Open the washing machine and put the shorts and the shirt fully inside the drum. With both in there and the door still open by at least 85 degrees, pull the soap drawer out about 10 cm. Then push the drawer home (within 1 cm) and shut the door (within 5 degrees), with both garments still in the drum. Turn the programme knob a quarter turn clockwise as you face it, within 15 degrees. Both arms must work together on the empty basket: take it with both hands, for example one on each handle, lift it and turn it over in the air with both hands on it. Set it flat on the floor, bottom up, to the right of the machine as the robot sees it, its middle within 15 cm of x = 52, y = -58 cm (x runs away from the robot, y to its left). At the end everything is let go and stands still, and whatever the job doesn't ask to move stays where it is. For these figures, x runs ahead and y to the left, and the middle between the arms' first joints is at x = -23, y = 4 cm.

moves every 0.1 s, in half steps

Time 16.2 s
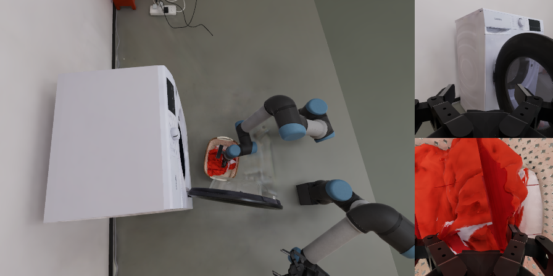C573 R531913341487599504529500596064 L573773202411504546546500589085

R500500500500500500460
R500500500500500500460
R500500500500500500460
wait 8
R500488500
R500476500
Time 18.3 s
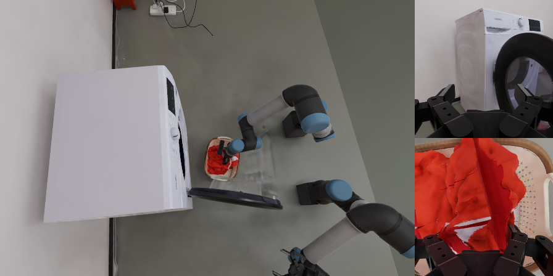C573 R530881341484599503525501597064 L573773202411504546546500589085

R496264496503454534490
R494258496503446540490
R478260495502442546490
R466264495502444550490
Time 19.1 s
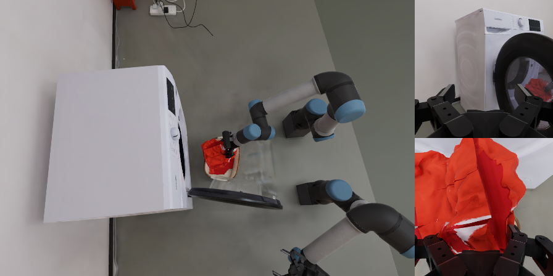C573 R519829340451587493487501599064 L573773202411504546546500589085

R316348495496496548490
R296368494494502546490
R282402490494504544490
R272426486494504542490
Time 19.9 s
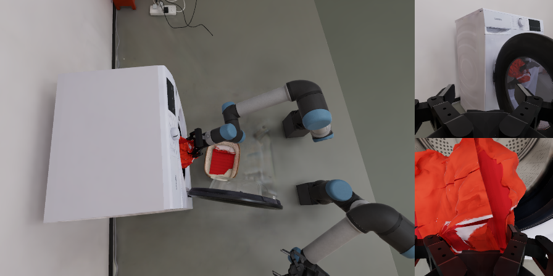C573 R468811335423563490488500599064 L573773202411504546546500589085

R271550469497500540490
R279560470497500534490
R297568474497500524490
R313572477497500516490
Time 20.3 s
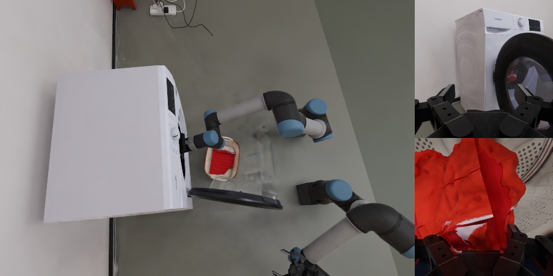C573 R444817332416553489488500599064 L573773202411504546546500589085

R344584484500500504490
R372594487500500494490
R404606492503500484490
R428616493503500476490
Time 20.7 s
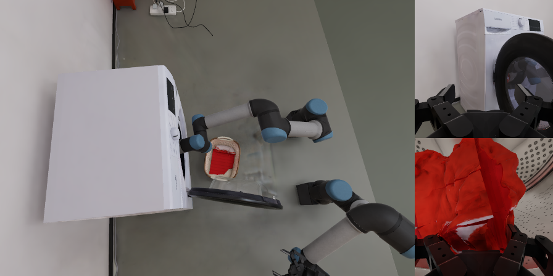C573 R424829329416553489488500599064 L573773202411504546546500589085

R448614496503500474490
R460610499503500474490
R472588499503500478490
R478568501503500482490
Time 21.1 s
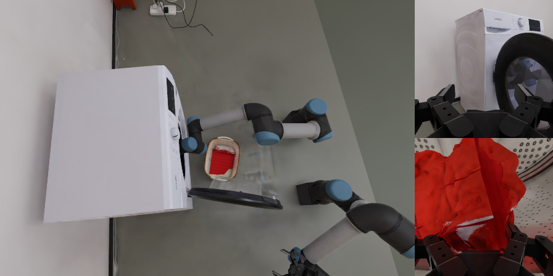C573 R419842329422562490488500599064 L573773202411504546546500589085

R486544501502500488490
R490526502502500494490
R494512502
R496504502
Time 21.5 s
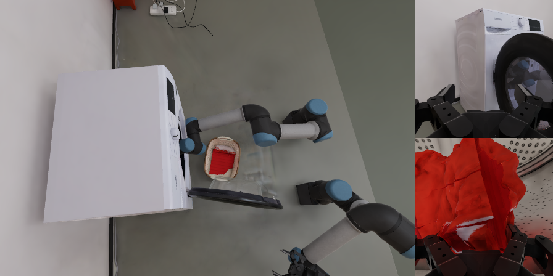C573 R418847328424565490487500599064 L573773202411504546546500589085

hold
hold
hold
hold
R500498502500502500521
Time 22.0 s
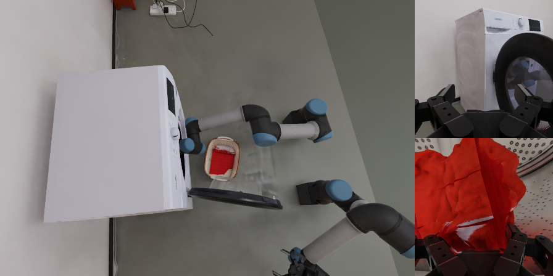C573 R418847329424565491487500599064 L573773202411504546546500589085

R500500502500502500521
R500500502500500500521
R500500500498500500521
R500500500498500500521
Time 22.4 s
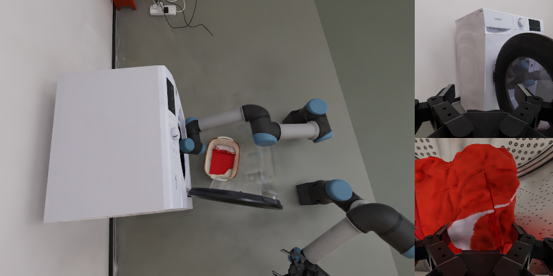C573 R418847329424565491488500599081 L573773202411504546546500589085

R500500498498500500507
hold
hold
hold
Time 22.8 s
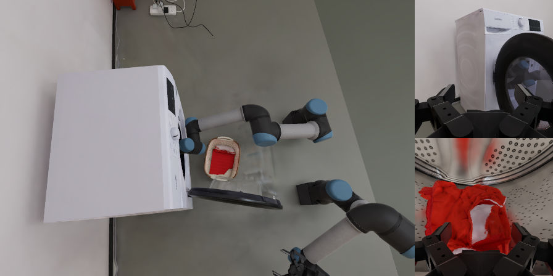C573 R418847329424565491488500599084 L573773202411504546546500589085

hold
hold
hold
hold
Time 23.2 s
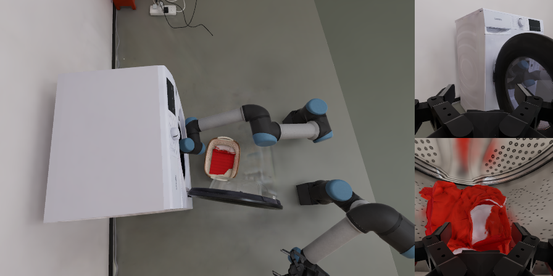C573 R418847329424564490488501599084 L573773202411504546546500589085

R510494502
R520486503
R546460506
R570434509
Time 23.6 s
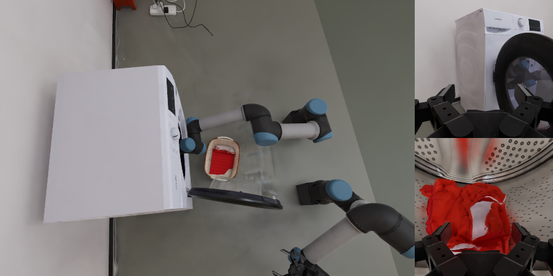C573 R420846329425565490488501599084 L573773202411504546546500589085

R604406512
R630386515
R658374516500500504500
R678366517500500508500
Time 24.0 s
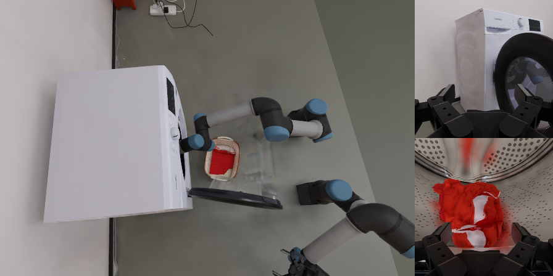C573 R434835331424565491488500599084 L573773202411504546546500589085

R696366515500500510500
R708366516500500512500
R718384516500500508500
R723400518500500502500
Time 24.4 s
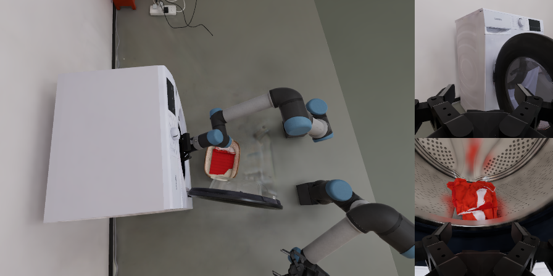C573 R457820334422562491488500599084 L573773202411504546546500589085

R727432518500500492487
R731458521503500484487
R729500523503500472474
R727536524505502462474
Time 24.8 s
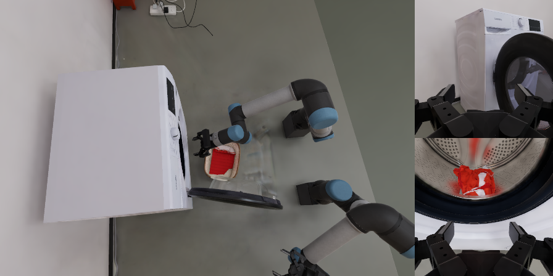C573 R484815336426567491489500599075 L573773202411504546546500589085

R713576528508508454473
R701608532510514448479
R679640535514524444486
R659664538516530443492
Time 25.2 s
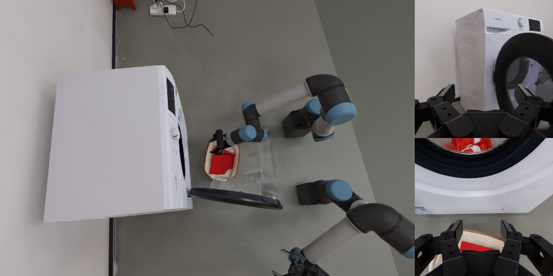C573 R508827340441581498494499600053 L573773202411504546546500589085

R637686539520536445500
R619700540522538445500
R597708536520536451500
R583712531520534457500
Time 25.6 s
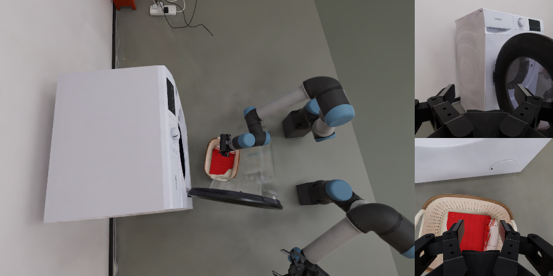C573 R522850345461591512508490599051 L573773202411504546546500589085

R563696524515526467500
R549682518513520474500
R534644511509514482500
R522610507504508488500
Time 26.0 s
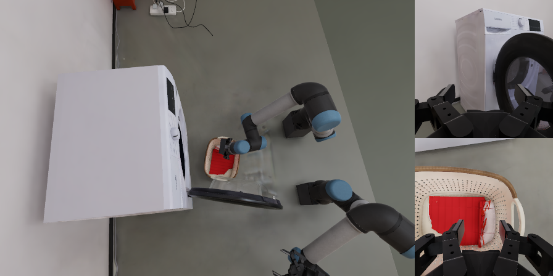C573 R528872348474594520516484597051 L573773202411504546546500589085

R514570503502504494500
R510542500
R506522498
R504512498
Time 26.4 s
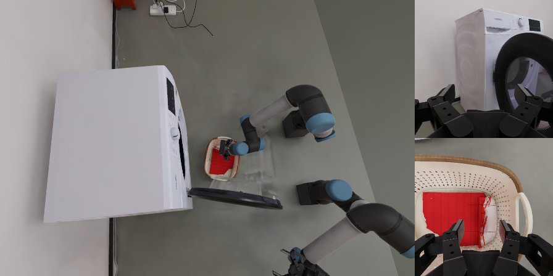C573 R529878348476595521517483597051 L573773202411504546546500589085

R504506498
R502504498
hold
hold
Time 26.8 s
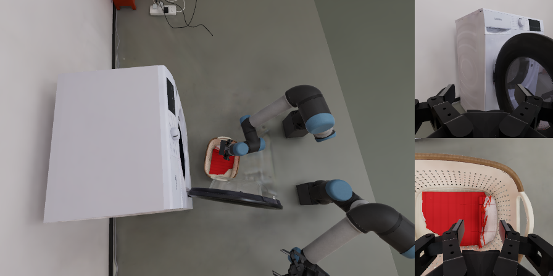C573 R529879348476595521517483597051 L573773202411504546546500589085

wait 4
R502510502500502496500
R502522504498502492500
R504556510497506478500
R503586514493508468500
R503618520493510460500
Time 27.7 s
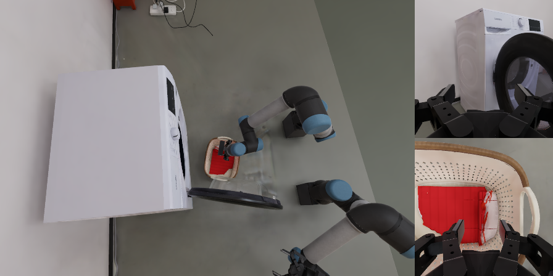C573 R530883348481596521517482597051 L573773202411504546546500589085

R503640524492510456500
R503648526493510462500
R503650528495508470500
R501636526497506482500
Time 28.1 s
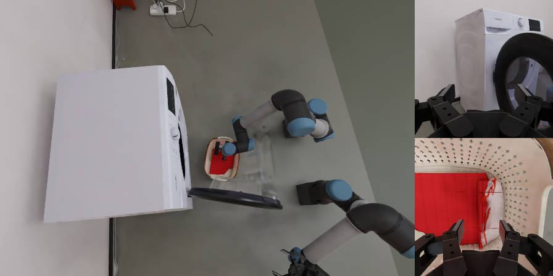C573 R531902351500598518518482597051 L573773202411504546546500589085

R501624524496504490500
R499598520
R497576516
R496552512
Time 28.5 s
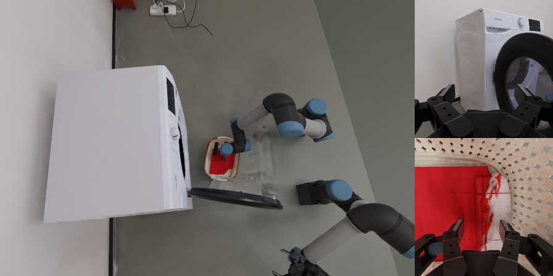C573 R532915353504598517518482597051 L573773202411504546546500589085

R494534510
R494520508
R494510506
R494504504500500500460
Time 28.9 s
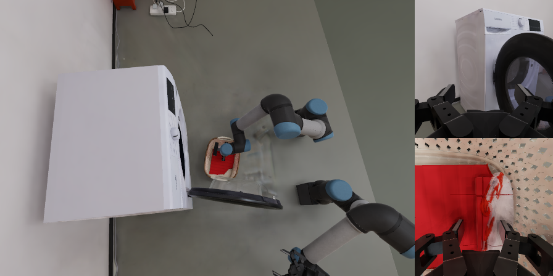C573 R532918354504598517518482597051 L573773202411504546546500589085

R494500504500500500460
R494500504500500500460
R494500504
R496500504500500500460
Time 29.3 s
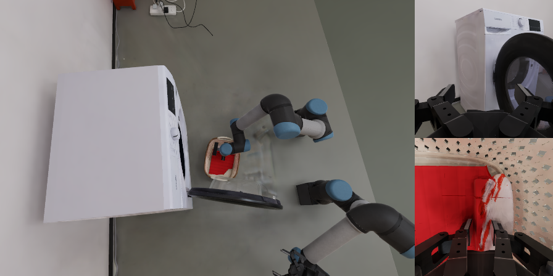C573 R531918354504598517518482597026 L573773202411504546546500589085

R498500502500500500473
R500500500500500500486
R500500500500500500486
R500500500500500500487
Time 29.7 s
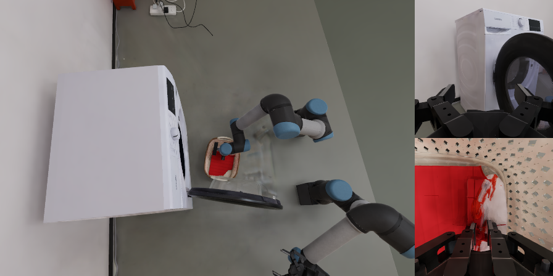C573 R531918354504598517518482597014 L573773202411504546546500589085

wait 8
R500488500
R500476500
R500440500
R500406500
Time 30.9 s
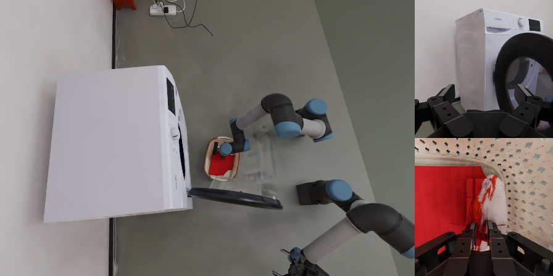C573 R531916354504598517518482597013 L573773202411504546546500589085

R500366500
R500336500
R500314498
R500302498500498502490
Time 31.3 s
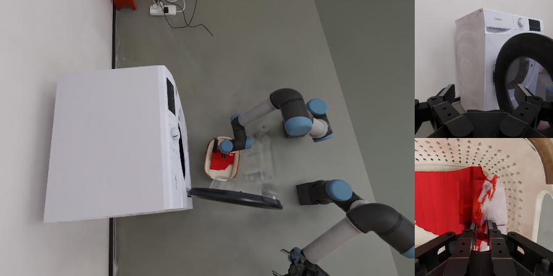C573 R531899354504598517518482597013 L573773202411504546546500589085

R500294492496492508490
R499288486493484516490
R493280474487472528490
R493274464483462535490
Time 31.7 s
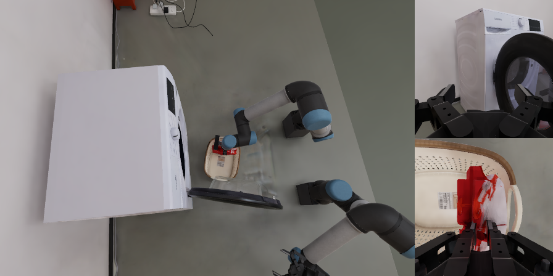C573 R530874353498599515514486598013 L573773202411504546546500589085

R484270451478456551490
R476268441474452563490
R456272434467464577490
R441276430459478587490
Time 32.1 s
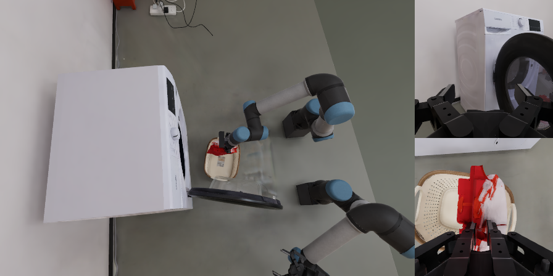C573 R526847347473596502498498600013 L573773202411504546546500589085

R417286431450502596490
R396294432440524602490
R374310435434542602490
R356326439428554599490
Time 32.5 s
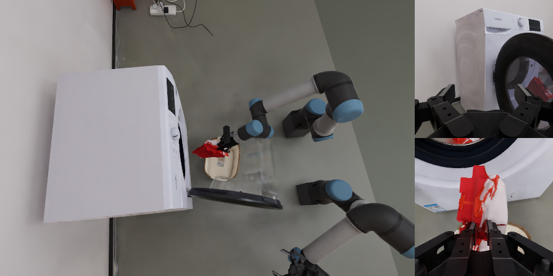C573 R513823339436576486501520598013 L573773202411504546546500589085

R340356440433554590490
R326382441439550578490
R310420443452538562490
R296452444464528547490
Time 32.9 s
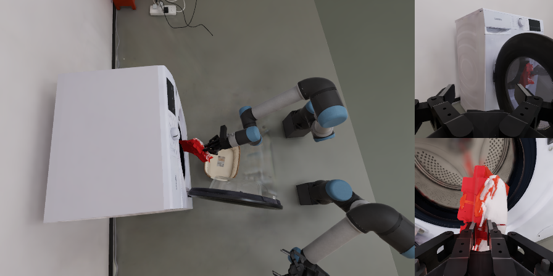C573 R492809332412546486510546588013 L573773202411504546546500589085

R282484448477518533490
R274506450485510523490
R270524453491506516490
R268532455492504512490
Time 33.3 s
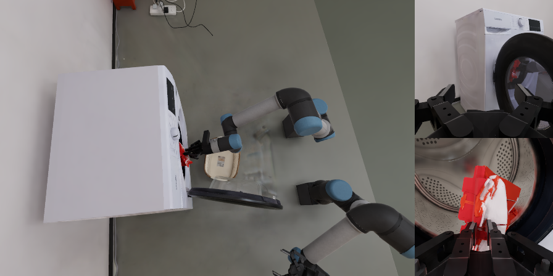C573 R465808327407535488510553584013 L573773202411504546546500589085

R271538461490504506490
R275542468486506501490
R289544472478508497490
R299546474474510493490
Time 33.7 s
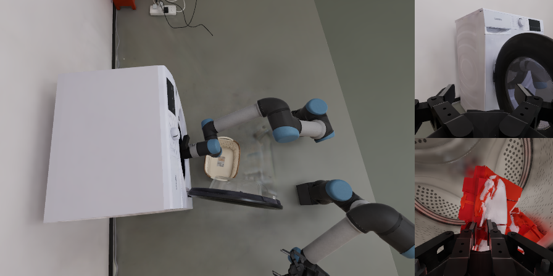C573 R441812323406533489510557581013 L573773202411504546546500589085

R335554480468512487490
R367564483465516483490
R416580491461518477490
R456592494459520470490
